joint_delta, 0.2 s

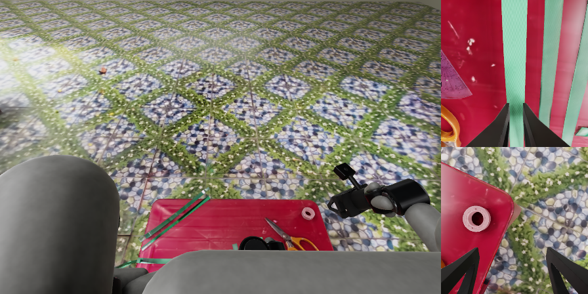R joints 23 49 10 -125 14 58 -29, 425 -317 103, 40 17 -90, 41 -91 1, 65. L joints 2 25 -69 -108 -92 -12 -83, 223 -81 44, 0 0 -100, -16 99 0, 12. Torso joints 505. Base. Camera 63 60 733, 69 1 -72, 1 -100 0

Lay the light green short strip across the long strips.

R500500500500500500500501 L497514499484506500500495 B500500500
